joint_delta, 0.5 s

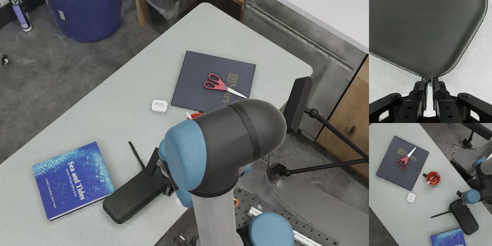R joints -214 -72 149 -168 -90 -44, 340 -69 34, 1 -1 -100, 17 -99 1, 7. Camera 51 342 1304, 26 -43 -86, -85 -52 0

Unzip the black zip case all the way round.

R503504502497501420493
